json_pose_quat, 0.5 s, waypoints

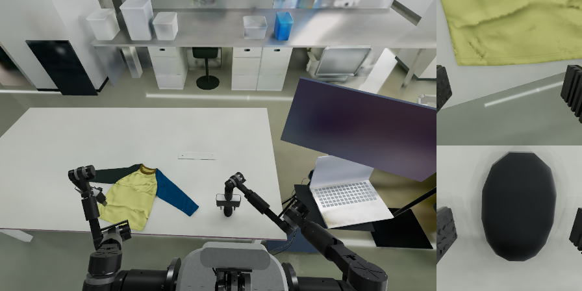R 496 3 37, -1 0 -100, 0 -100 0, 80. L 442 756 191, 0 0 -100, -34 -94 0, 79. Camera -71 23 1336, 64 4 -77, 4 -100 -1
{"right": {"position": [0.496, 0.003, 0.037], "rotation": [0.002, -1.000, -0.001, 0.005], "gripper": 0.080}, "left": {"position": [0.442, 0.756, 0.191], "rotation": [0.001, -0.985, 0.170, -0.002], "gripper": 0.079}}

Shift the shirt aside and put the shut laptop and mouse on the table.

{"right": {"position": [0.499, -0.039, 0.126], "rotation": [0.002, -1.000, 0.000, -0.001], "gripper": 0.060}, "left": {"position": [0.441, 0.756, 0.191], "rotation": [0.002, -0.986, 0.168, -0.003], "gripper": 0.080}}
